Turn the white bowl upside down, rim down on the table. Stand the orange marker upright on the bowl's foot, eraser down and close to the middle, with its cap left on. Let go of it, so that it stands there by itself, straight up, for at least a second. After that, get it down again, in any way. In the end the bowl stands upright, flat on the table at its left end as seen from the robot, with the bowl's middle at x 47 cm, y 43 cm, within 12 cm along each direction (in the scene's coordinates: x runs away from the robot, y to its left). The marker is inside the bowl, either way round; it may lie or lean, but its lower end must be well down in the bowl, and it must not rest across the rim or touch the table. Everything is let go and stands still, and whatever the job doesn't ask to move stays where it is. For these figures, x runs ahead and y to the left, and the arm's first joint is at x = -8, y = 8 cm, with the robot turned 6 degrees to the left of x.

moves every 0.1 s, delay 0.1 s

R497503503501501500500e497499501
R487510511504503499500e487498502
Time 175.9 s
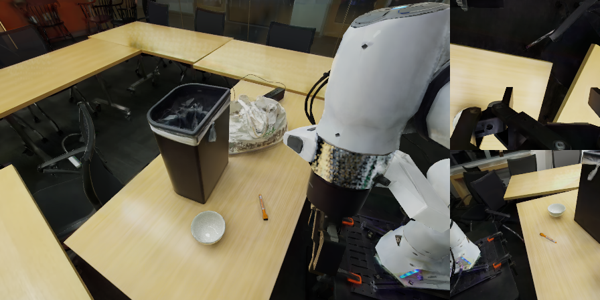C545 R540600286499597477472478407084e660535316

R473521524509506499500e472497504
R455535538514510499500e455496507
R438547548519513499500e436498509
R425559554522514499500e419502509
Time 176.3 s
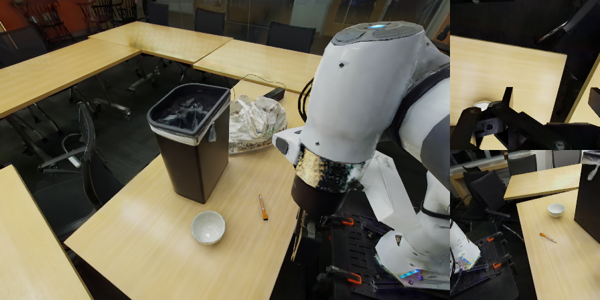C545 R534607294498599487467487407084e654535316

R416569556525513500500e407508507
R411578555527512502500e400517504
R409584552527510504500e398526501
R412587546527506506500e400534498
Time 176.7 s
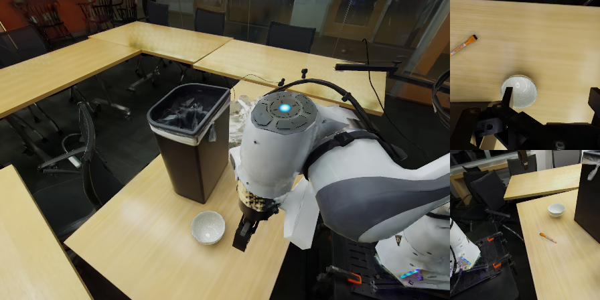C545 R513628311497599514455511411084e632536318

R417588538525503507500e406541495
R425586530523500508500e415546492
R434580522519498508500e427547490
R445569515516496508500e440545490
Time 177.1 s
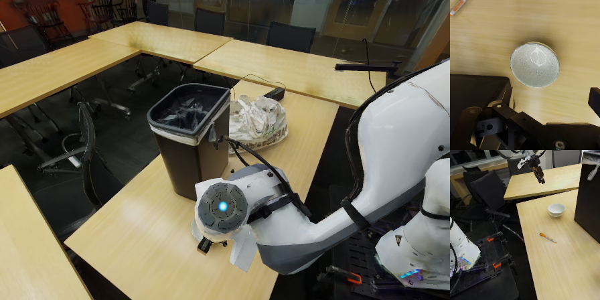C545 R492656323491592539452530418084e606546316

R456554510512496507500e455538491
R467534506508496506500e470527493
R477515504505498504500e483516495
R484501503503499503500
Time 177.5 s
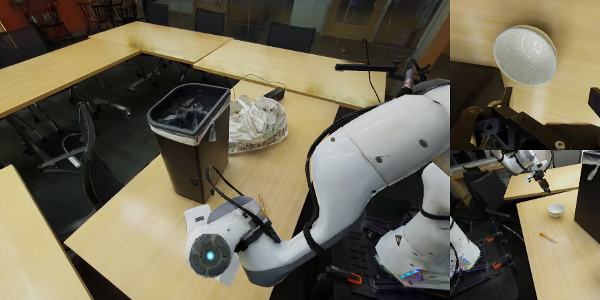C545 R482674325485586548454537420084e593557314

R488494502502500503500
R491492502502500503500
R493494503
R495495503
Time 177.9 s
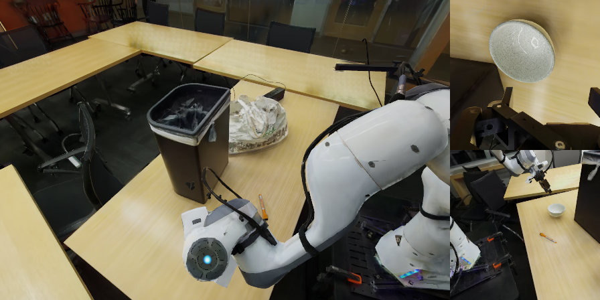C545 R480674325484586549453537420084e591558314

R496497502
R497498501
hold
hold
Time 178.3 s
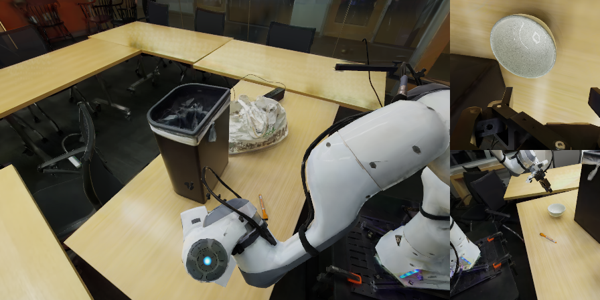C545 R479673326483585550453538420084e591558313

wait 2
R496506506504504505493
R492511511508508509493
R489516515512511513489
R487520515513512515493
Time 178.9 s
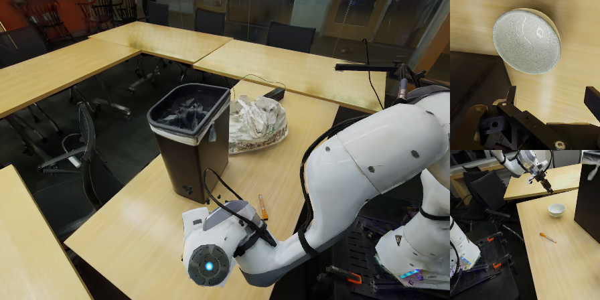C545 R477674328480581555447539425076e590560312

R485520516514513515488
R485519517514514515493
R484517519515515515489
R484515520516515516494
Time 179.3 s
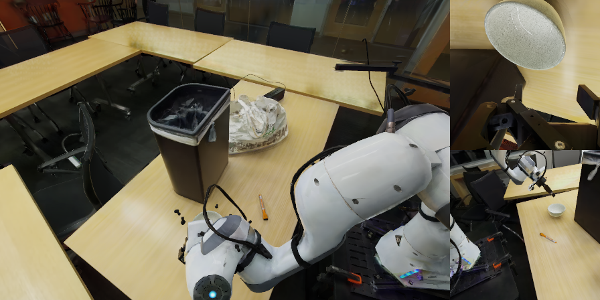C545 R474680333476569568432538437062e586566306

R484515520516515516489
R484515519516515516493
R485516519516514515489
R485517519516514515494
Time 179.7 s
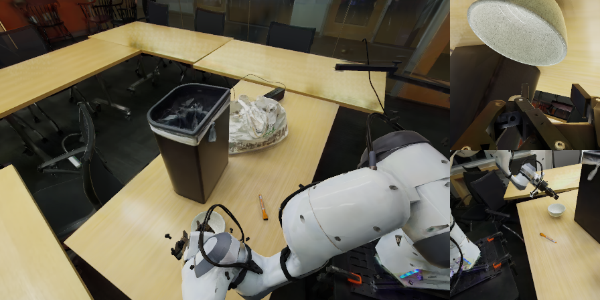C545 R470685338476555580418533453049e580577299

R489519516513511511494
R492519513509508508500
R495517511506506505500
R498512509504504503500
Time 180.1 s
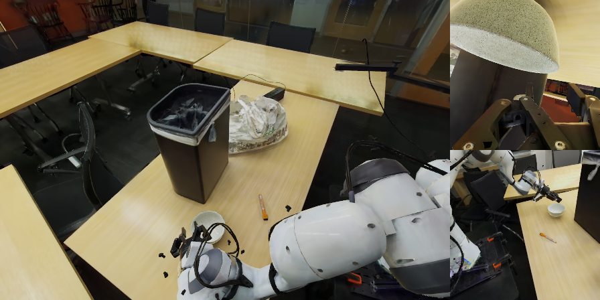C545 R467691342478543588410527464042e576589295

R501509507503503501500
R503508506502503500500
R504508505502502499500
R505508505
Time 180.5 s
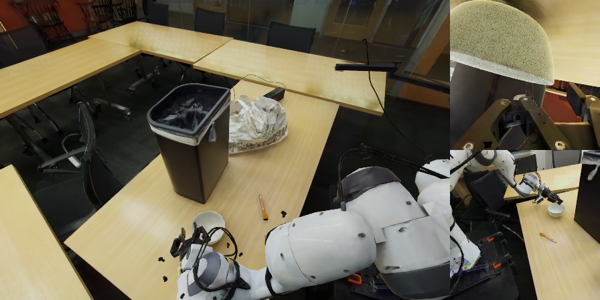C545 R466694343478541589409525466042e575594295

R506508506
R505506505
R504503504
R503501504
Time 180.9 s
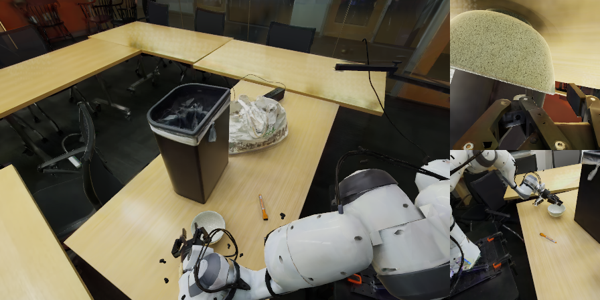C545 R467696344478540589409525466042e574595295

R503500504
R504500504
R504501503
R503501502
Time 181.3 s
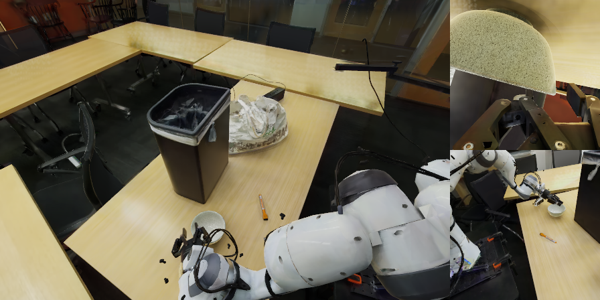C545 R467696344479540589409526467042e574595295

R502501501
hold
hold
hold
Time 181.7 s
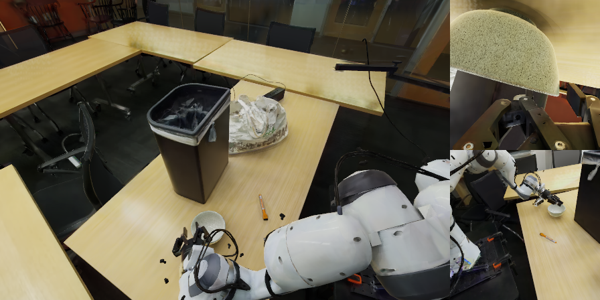C545 R467696345479539590409526468042e574596295

R501502500499501500460
R501501499499501500460
R500501499499501500461
R500501499499500500471
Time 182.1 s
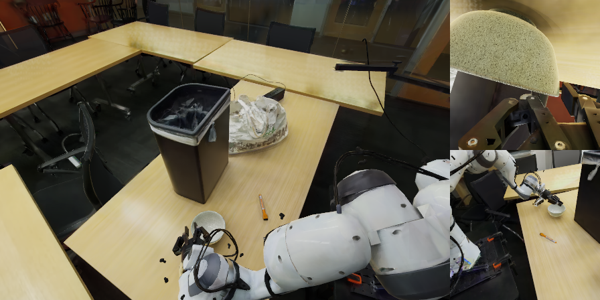C545 R467696345480539590409526468025e574596295

R501501500499500500480
R501501500499500500488
R501501500499500500491
R501501500499500500492
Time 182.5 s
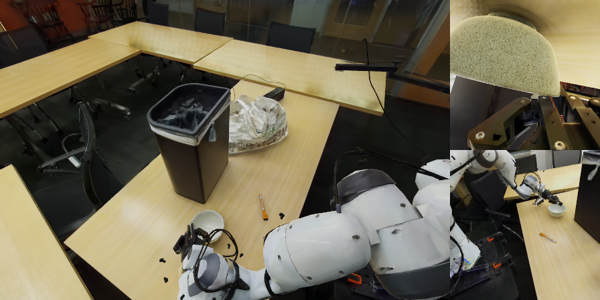C545 R467696345480539590409526468009e574595295

R501501500499500500492
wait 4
R513486498500499497492
R525471496500499495492
R539470494502496487492
R549471492503494481492
R543476492503494483492
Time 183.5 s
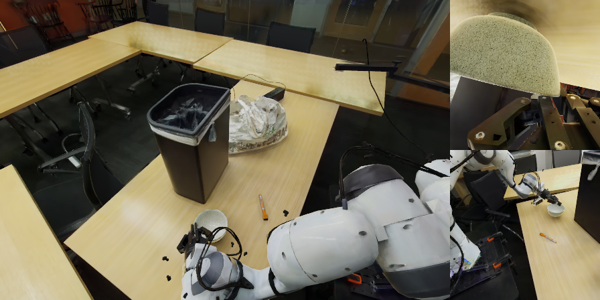C545 R472694344482541590410531468008e576591295

R546480493504493481492
R548482494505492478492
R539483497505493482492
R541481497506492481493
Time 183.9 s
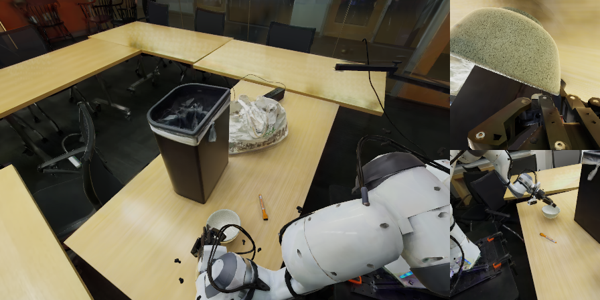C545 R484693342485543589419547464008e580582294

R544479497507492479493
R536478499507493483493
R539477498507492481493
R542477498508491479493
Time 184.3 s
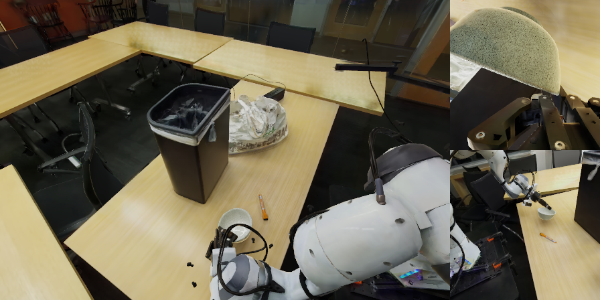C545 R496694340488544589431561461008e583576293

R535477499507492483493
R538477498507492482493
R541477498508491480493
R533477500507492483493
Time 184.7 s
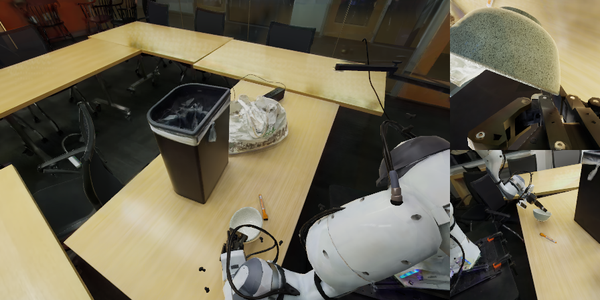C545 R506693339491543590446574459008e586571293

R537477499507491482493
R540477499508491480493
R533477500507492483493
R536477499507492482493
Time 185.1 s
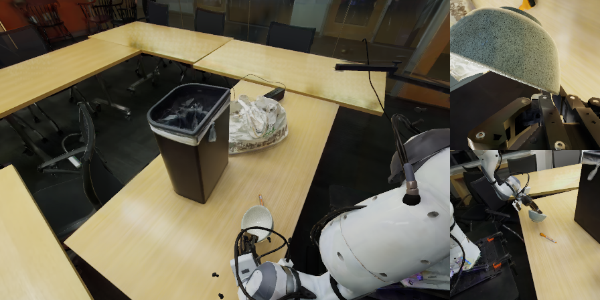C545 R517693338493541591463584459008e589567293

R539477499507491480493
R532477501507492484493
R521478502507485468493
R510479503507478451493
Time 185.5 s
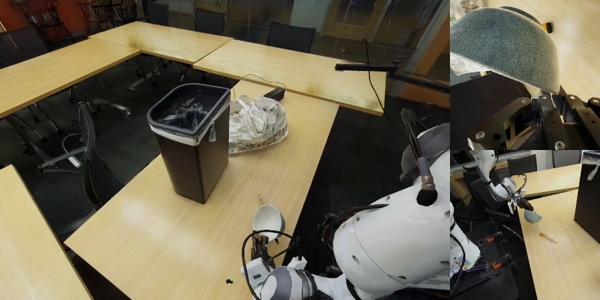C545 R528692337495540592483590460008e592564293

R502479504507474440493
R498480506506479452493
R497481507506477448493
R496482507506475444493
